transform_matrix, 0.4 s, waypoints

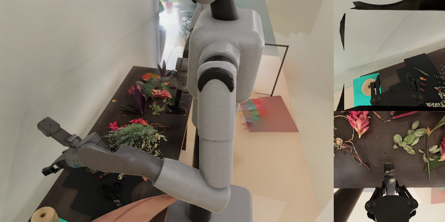R 184 -235 72, 14 0 -99, 9 -100 1, 24. L 461 322 231, 77 -22 -60, -27 -96 1, 72. Camera -2 744 848, 18 -76 -62, -97 -23 0
right matrix: 0.986 0.086 0.141 0.184 0.086 -0.996 0.003 -0.235 0.141 0.010 -0.990 0.072; gripper: 0.024
left matrix: 0.584 -0.266 0.767 0.461 -0.153 -0.964 -0.218 0.322 0.797 0.010 -0.604 0.231; gripper: 0.072

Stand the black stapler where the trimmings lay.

right matrix: 0.990 -0.034 0.135 0.179 -0.033 -0.999 -0.014 -0.206 0.136 0.009 -0.991 0.048; gripper: 0.014
